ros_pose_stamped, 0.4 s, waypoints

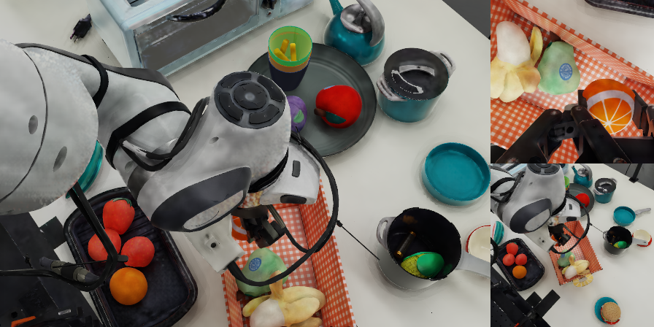R 478 -6 137, -1 3 -100, 0 100 3, 46. Camera 280 -258 960, 28 35 -89, 78 -63 0
pose: {position: {x: 0.4780, y: -0.0057, z: 0.1373}, orientation: {x: 0.000, y: -1.000, z: -0.015, w: 0.006}}
gripper: {position: 0.0455}

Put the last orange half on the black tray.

pose: {position: {x: 0.3491, y: 0.0214, z: 0.0958}, orientation: {x: -0.285, y: -0.955, z: 0.044, w: 0.063}}
gripper: {position: 0.0056}
